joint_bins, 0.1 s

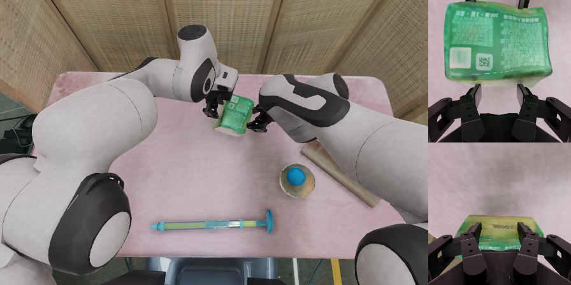R joints -17 28 23 -116 38 147 31, 625 -126 102, 14 51 -85, -97 25 -1, 50. L joints -9 39 -12 -90 -6 129 45, 654 -7 105, -6 -20 -98, -97 25 1, 50. Camera 240 -21 856, 35 2 -94, 7 -100 0

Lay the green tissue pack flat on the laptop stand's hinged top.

127 127 124 128 122 123 127 151 125 128 127 127 126 131 123 150
